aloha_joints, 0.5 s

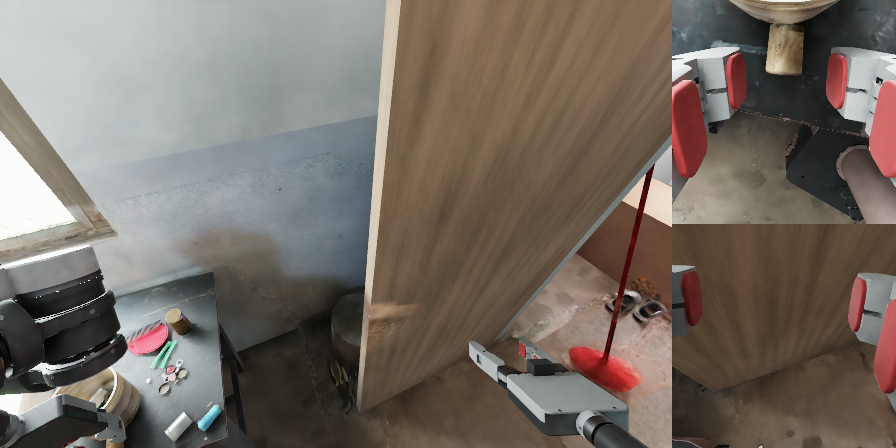R joints -143 87 -120 134 -48 -42 -146, 384 -407 165, 74 0 -67, 1 -100 1, 106. L joints -150 -111 -12 -102 52 73 56, 203 536 80, 9 6 -99, 54 -84 0, 63. Torso joints 272. Base. Camera 78 3 900, 72 0 -70, 0 -100 0
[-2.619, -1.932, -0.203, -1.786, 0.899, 1.275, 0.972, 0.60, -2.501, 1.520, -2.096, 2.331, -0.846, -0.730, -2.546, 1.00, 0.272, 0.000, 0.000, 0.000]

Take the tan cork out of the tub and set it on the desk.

[-2.611, -1.894, -0.127, -1.678, 0.982, 1.326, 0.905, 0.54, -2.501, 1.520, -2.096, 2.331, -0.846, -0.730, -2.546, 1.00, 0.272, 0.000, 0.000, -0.001]
